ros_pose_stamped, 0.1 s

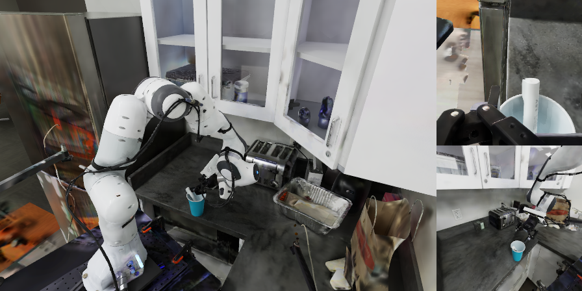R 412 67 185, -22 84 -50, 96 29 6, 75. Camera -224 -656 943, 65 58 -49, 67 -74 0
pose: {position: {x: 0.4124, y: 0.0673, z: 0.1853}, orientation: {x: -0.503, y: -0.704, z: -0.320, w: 0.386}}
gripper: {position: 0.0747}

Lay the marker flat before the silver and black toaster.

pose: {position: {x: 0.4042, y: 0.0969, z: 0.1568}, orientation: {x: -0.501, y: -0.706, z: -0.319, w: 0.386}}
gripper: {position: 0.0459}
